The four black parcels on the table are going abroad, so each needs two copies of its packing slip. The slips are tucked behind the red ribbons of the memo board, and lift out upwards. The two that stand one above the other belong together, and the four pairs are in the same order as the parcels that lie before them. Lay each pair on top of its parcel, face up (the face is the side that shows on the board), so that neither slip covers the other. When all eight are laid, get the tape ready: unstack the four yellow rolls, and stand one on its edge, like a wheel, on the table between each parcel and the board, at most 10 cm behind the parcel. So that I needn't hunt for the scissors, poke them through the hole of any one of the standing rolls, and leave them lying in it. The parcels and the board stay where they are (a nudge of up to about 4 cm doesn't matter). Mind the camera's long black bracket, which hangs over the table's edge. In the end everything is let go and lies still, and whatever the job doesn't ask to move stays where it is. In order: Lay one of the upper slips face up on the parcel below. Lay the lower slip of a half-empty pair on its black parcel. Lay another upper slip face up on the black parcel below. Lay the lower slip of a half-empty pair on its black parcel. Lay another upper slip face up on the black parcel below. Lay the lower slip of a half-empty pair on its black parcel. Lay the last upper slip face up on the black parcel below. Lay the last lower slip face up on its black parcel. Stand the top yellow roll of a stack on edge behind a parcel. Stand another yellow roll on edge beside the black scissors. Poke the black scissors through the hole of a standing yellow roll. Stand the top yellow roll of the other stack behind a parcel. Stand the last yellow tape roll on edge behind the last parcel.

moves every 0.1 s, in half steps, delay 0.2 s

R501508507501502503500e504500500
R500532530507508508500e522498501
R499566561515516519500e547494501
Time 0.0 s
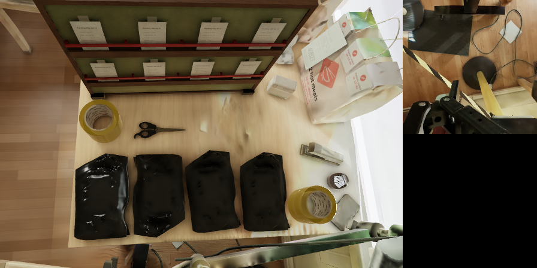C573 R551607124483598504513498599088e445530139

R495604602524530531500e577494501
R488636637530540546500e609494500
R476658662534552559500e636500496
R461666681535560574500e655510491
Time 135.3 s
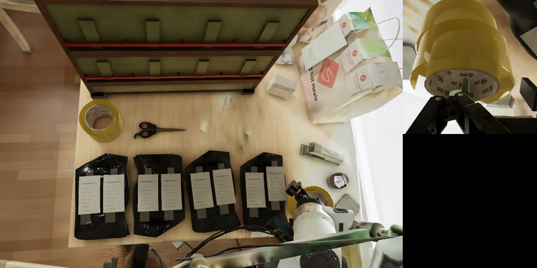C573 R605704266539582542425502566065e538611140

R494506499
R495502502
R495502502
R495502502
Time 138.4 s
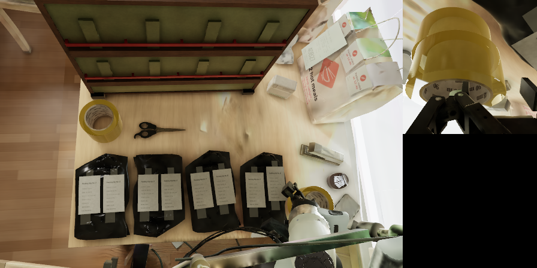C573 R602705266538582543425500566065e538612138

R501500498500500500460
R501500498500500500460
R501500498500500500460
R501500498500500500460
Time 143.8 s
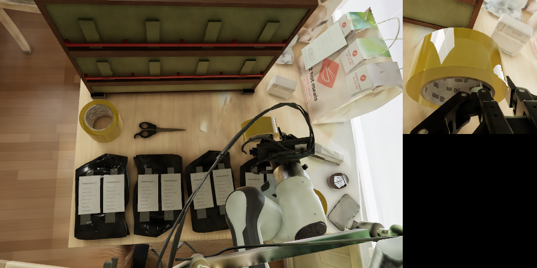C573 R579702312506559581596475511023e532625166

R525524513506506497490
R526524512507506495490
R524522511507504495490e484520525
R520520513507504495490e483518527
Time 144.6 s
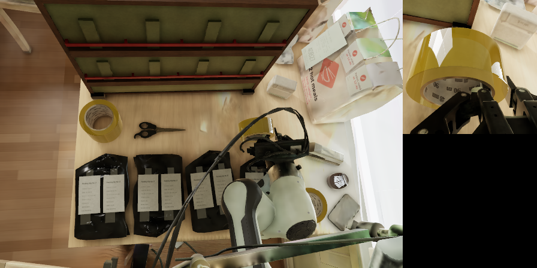C573 R580709313506558582597477509023e529630170

R520508509506504494490
R520504509504504493490
R520500509504504493490e490506518
R519500510506504494490
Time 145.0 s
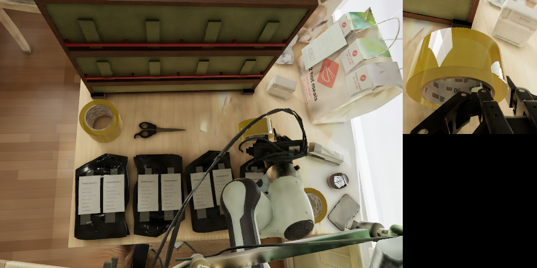C573 R580710313507558581597477508023e528631171

R516502509504502493490
R511504506
R505504503
hold
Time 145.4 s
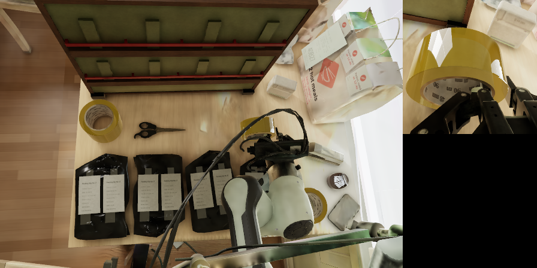C573 R582710314509556582596474507023e528632172

hold
hold
hold
hold
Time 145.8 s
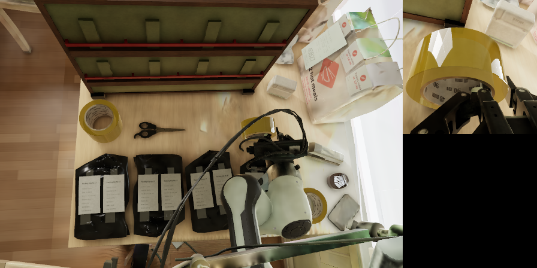C573 R582711314510556583596473506023e527632173

hold
R498498499499500502529
R498498499499500502529
R498498499499500502529
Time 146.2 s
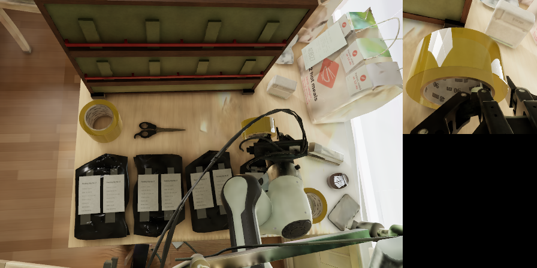C573 R582711314510556583596473506023e527632173

R498500499499500502520
R497504496499500502509
R498504495
R497504496
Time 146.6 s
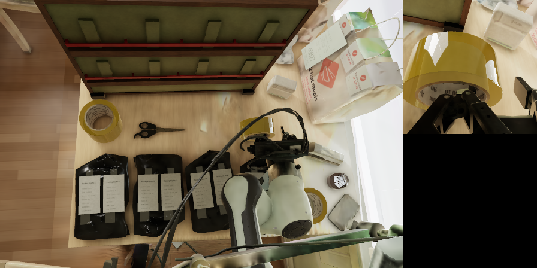C573 R583710315510555583596474506051e527632173

R497504496
R497504496
R497504496
R497504496
R497504496
R495490479
R493476462
R490458438
R487440418
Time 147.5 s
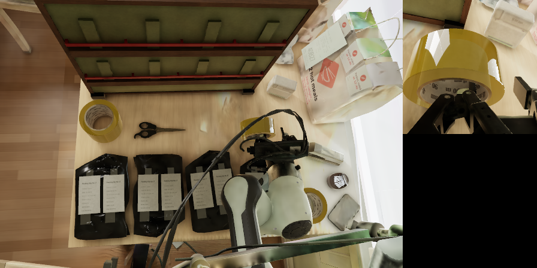C573 R582710314510555583596474506051e528632172

R488434405487490491500
R485434397476480482500
R486448417476482482500
R491456416470478479500
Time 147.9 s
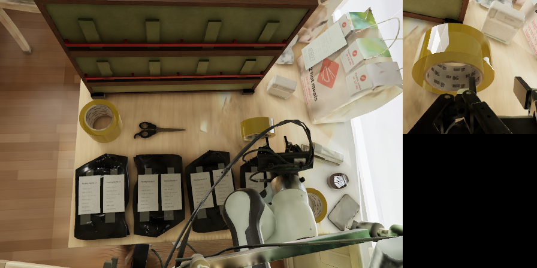C573 R583704303510556582595471508051e533622163

R493464412468476476500
R495472434475480479500
R502474424471478478500
R508476418467476473500e493400476
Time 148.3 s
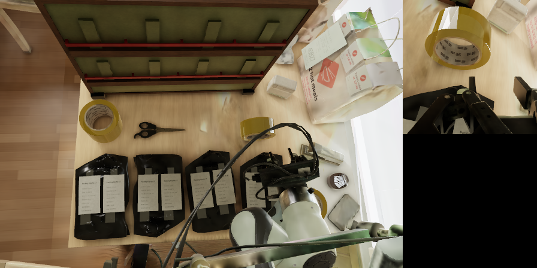C573 R583699292508565575591464521051e536608156

R516478411463470467500e488398480
R522476405461468463500
R524476406459466462500
R526478410459466462500
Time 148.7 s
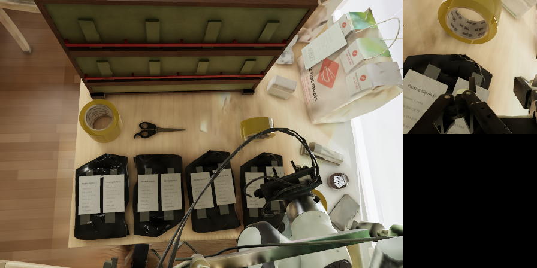C573 R585699282507574567585460535051e536599152

R528480415459466462500
R529484420462468461500
R530486428462468461500
R531488435460466460500
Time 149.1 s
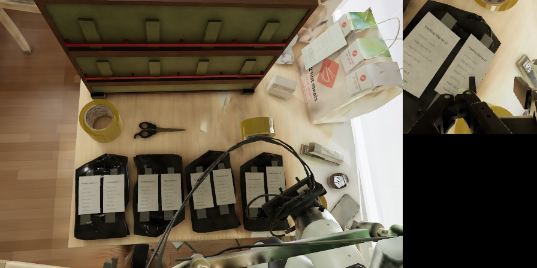C573 R590699267511585552569456557051e533588151

R532488445460466460500
R536486451460466460500
R538486459460466460500
R539486462460466460500
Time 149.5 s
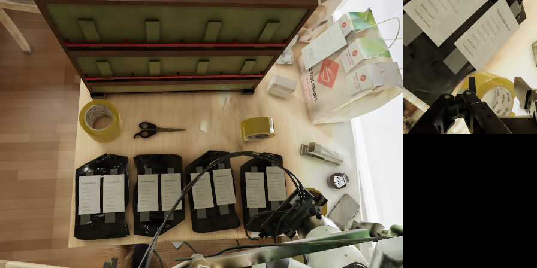C573 R593702257517590540555458572051e531582152

R542488468461466458500
R546488475461466458500
R548488483463466459500e477482547
R550488488463466459500e479490548
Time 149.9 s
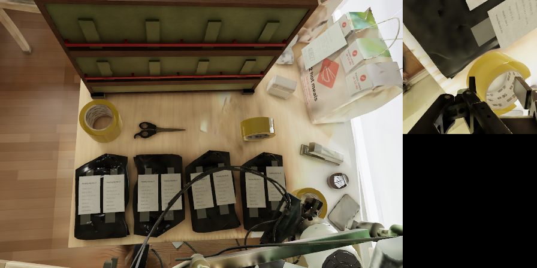C573 R596705249527593524534468588051e528578158

R552488496466468459500
R552490501466468459500
R550492509466470459500
R549492515466470459500
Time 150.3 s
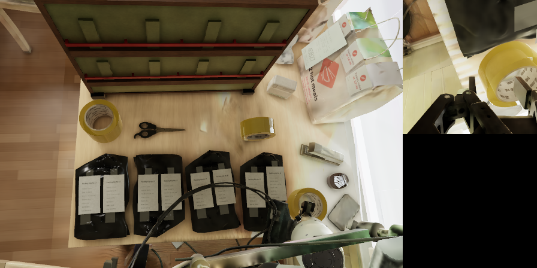C573 R601708243539592512513482597051e526578164

R553500524473474462500
R554508531480480469500
R553514536488484475500
R551518537496488482500
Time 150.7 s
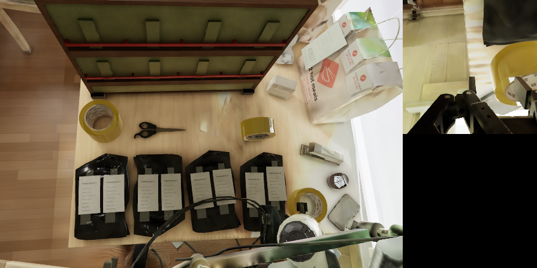C573 R604711241550586502499498600051e524579170

R546520536499492486500
R539526533501494489500
R534530530500494491500
R529534530500494491500
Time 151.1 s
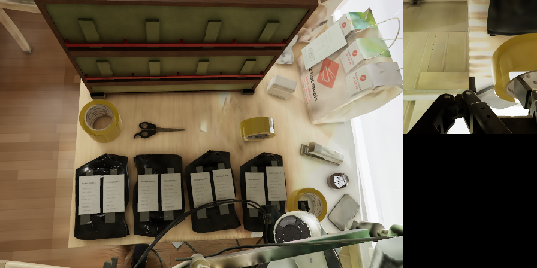C573 R609711242554584501496501600051e525582172

R528534529499494493500
R530526532500494491500
R528510536502494492500
R527498538501492489500
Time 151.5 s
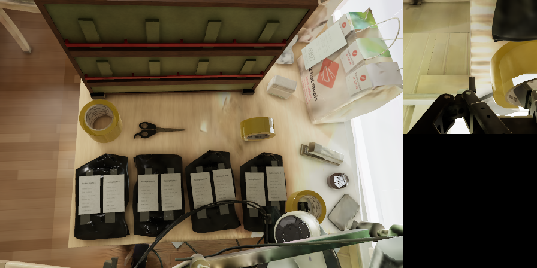C573 R610716241554584501497501600051e526585172

R526490537501492489500
R524486536501492489500
R522484535501492489500
R521484536501492489500
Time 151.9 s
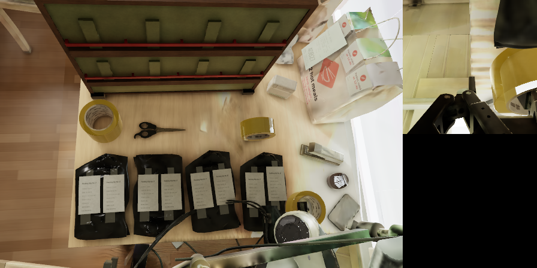C573 R611719241554584500498501600051e526588173

R517488532502494492500
R513494523503496495500
R508500511
R504502502
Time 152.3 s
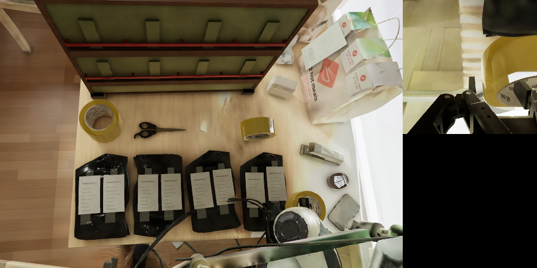C573 R613717245557582502494501600051e526589174

hold
hold
hold
R496498500
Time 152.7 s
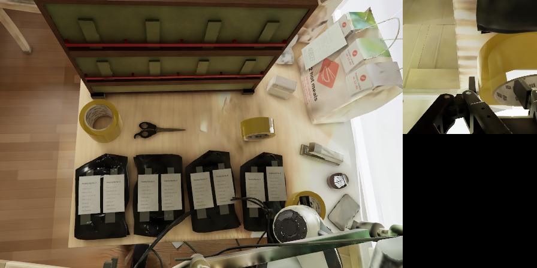C573 R614717246558582503494501600051e526590175

hold
hold
R497498496
R497498496
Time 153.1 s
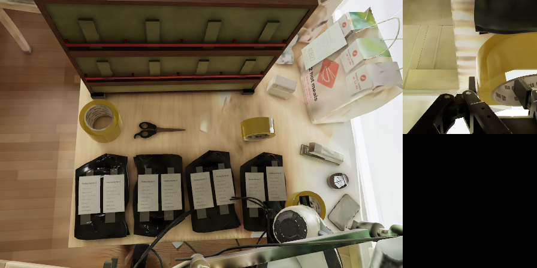C573 R614717246557582503494500600051e526590174

R497498496
R497498496
R497498496
R497498496
R496498498
R496498498
R496498498
R496498498
R493500492e506496485
R487500482e517496459
R487496477e522494446
R492496477e519496456
R497496485
R499498490
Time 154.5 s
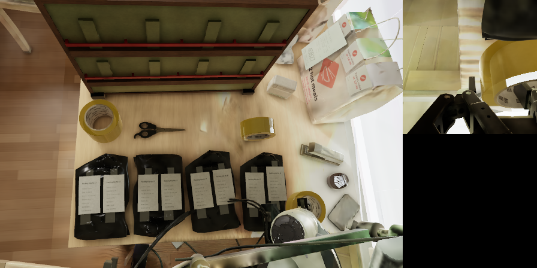C573 R612717244557582505492499600051e528589170

R497498496494502499500
hold
hold
hold
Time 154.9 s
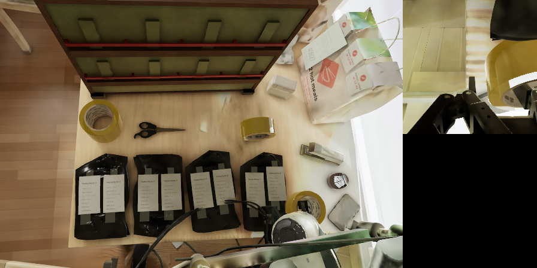C573 R612717243557582504494499600051e529589168

R502500496
hold
hold
hold
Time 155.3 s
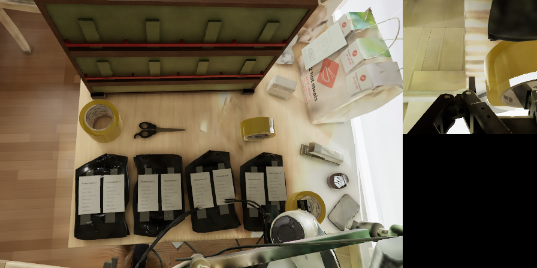C573 R612717243557582503494500600051e529589168

R501500498500500500460
R501500498500500500460
R501500498500502500460
R500500500500502500470
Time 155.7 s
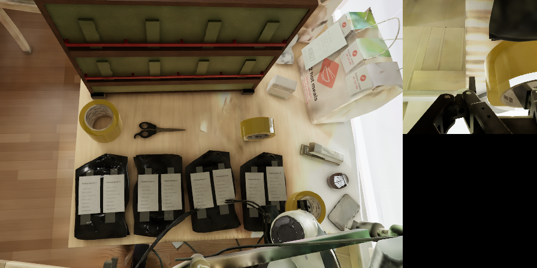C573 R612717243557582503494501600037e529589168

R500500500500500500484
R500500500502502501484
R500500500502502501484
hold
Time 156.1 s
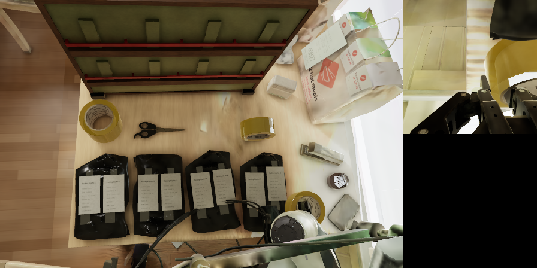C573 R612717243557582503494501600023e529589168

hold
hold
hold
R500472500
R502444501
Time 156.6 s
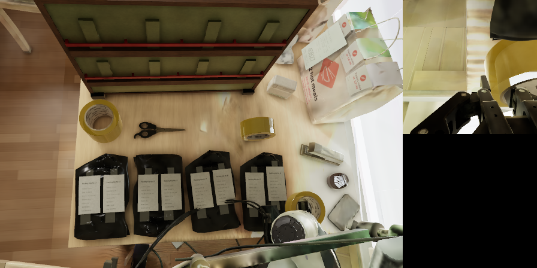C573 R612717243557582503494501600023e529588168

R500438500508508511490
R497438496514518521490
R491448495521524529490
R488458496523526533490
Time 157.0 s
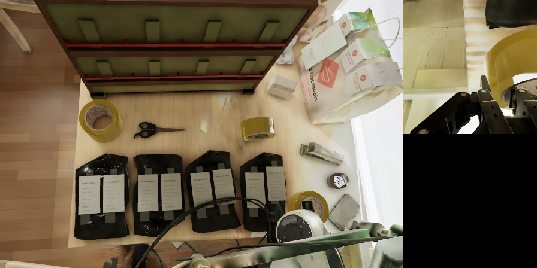C573 R612711243554584501500498600023e529586166

R484466496525528534490
R481468501524528536490
R476466507524530536490
R473464513524530536490
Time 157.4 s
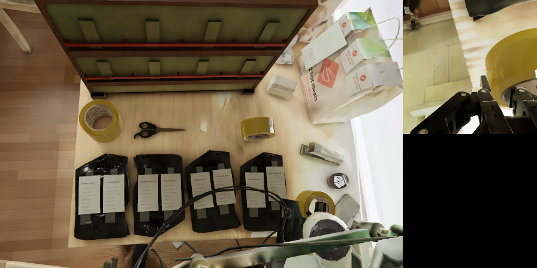C573 R611706242539592505518487597023e529583161

R469462520526530537490
R467462523527530535490
R464462528527530535490
R462464532528530536490
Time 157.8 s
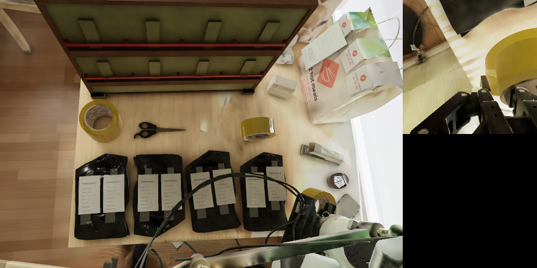C573 R606702244524597510538481591023e531582155

R458464536528530536490
R455464541530532537490
R451464549530534537490
R446462553532538538490
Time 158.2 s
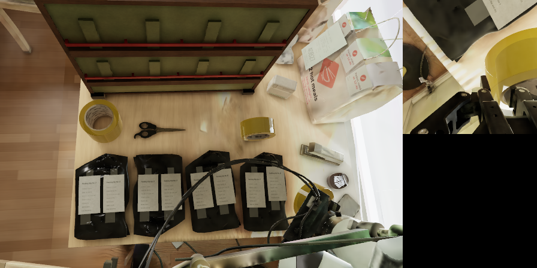C573 R599697248509598519554479581023e531581151

R443462560531538539490
R439460562531538539490
R460466549524528527490
R461466552525528525490
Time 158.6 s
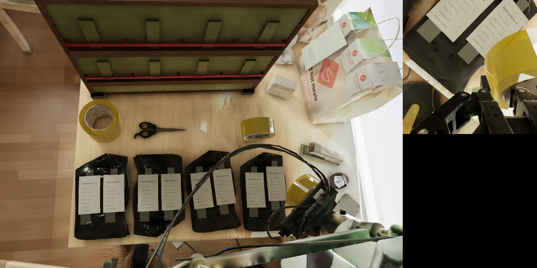C573 R589693255495595530571482568023e532581148

R456462556527530526490
R463464552526526523490
R457462559525526525490
R454460564527528526490
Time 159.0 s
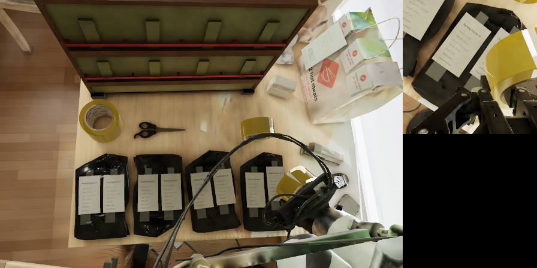C573 R580691261488592537580487558023e532582146

R456460565528528524490
R451460569528528524490
R449460570527528526490
R445458572529528527490
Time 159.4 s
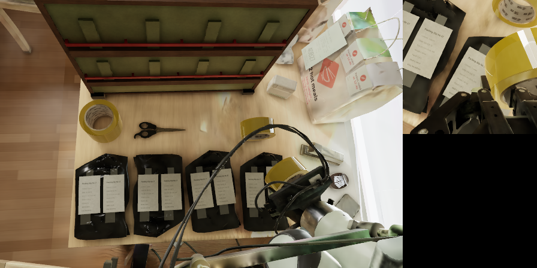C573 R571689269483588545588492548023e532583146

R443458576529528527490
R443458576528528524490
R444460579528528524490
R463462564522522519490
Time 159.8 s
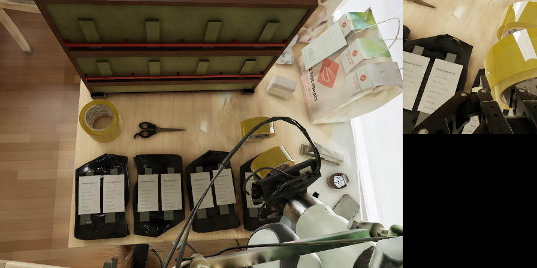C573 R559688278479581555593499537023e533584147

R461464568522520519490
R461464572522522519490
R452464581524524520490
R463468569520520518490
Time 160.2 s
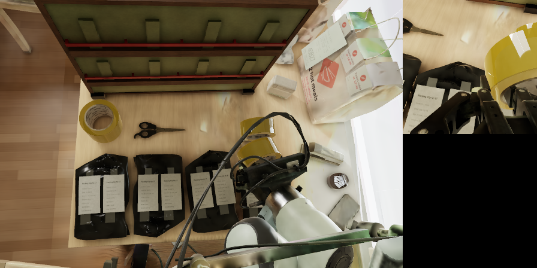C573 R550687285478576561596505528023e533586149

R461474568520520518490
R463480569520520518490
R457482575520522518490
R469482565519518515490
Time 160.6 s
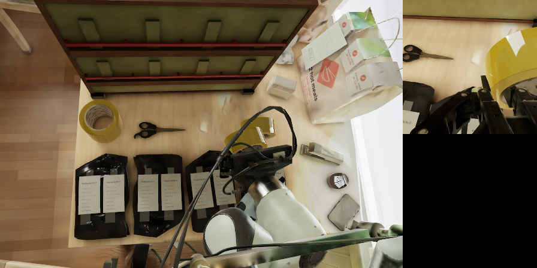C573 R541687294477571567597511522023e533589153

R467488566517518514490
R466492568519518515490
R460498574518520517490
R472494564517518514490
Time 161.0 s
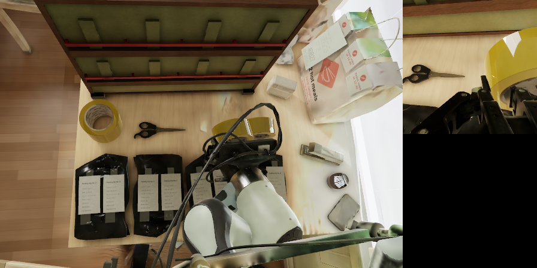C573 R532689301477566571597516516023e533593159

R474506565516516513490
R477516567516516513490
R479526573516518513490
R490518565515516510490
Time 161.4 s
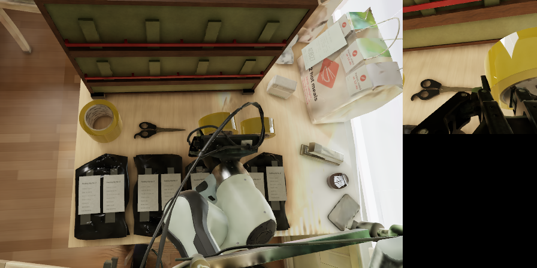C573 R522693307477563574597521512023e532598166

R498528558515514510490
R507530549514514508490
R516530543512514507490
R519526540513512505490
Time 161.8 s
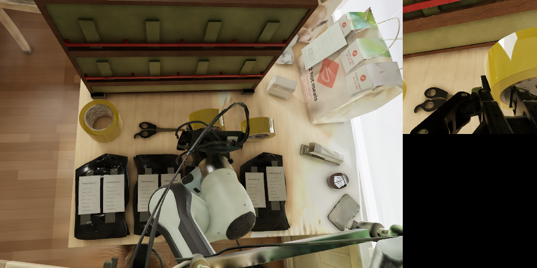C573 R516700312477560577597524510023e530605172

R520512538512510504490
R522506535512508502490
R524502531512506499490
R526500528512506499490
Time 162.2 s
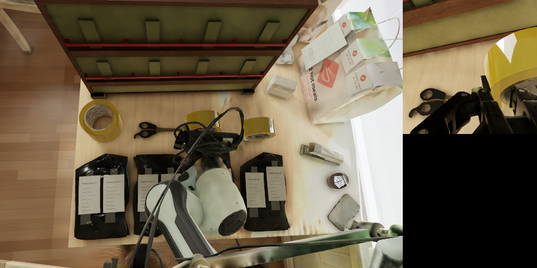C573 R515707314478559577596527507023e530611174

R524500527513504498490
R522500526513504498490
R522502526513504498490
R522502526513504498490
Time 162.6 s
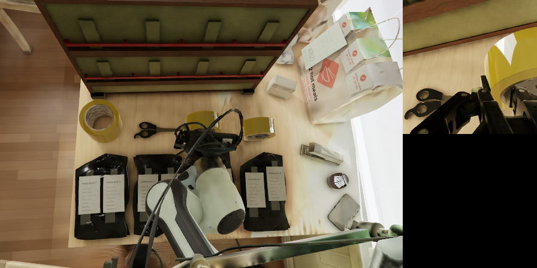C573 R516710314478559577596527506023e529613175

R521500525511504497490
R522498523510504499490
R522498523510504499490
R521498520510504499490
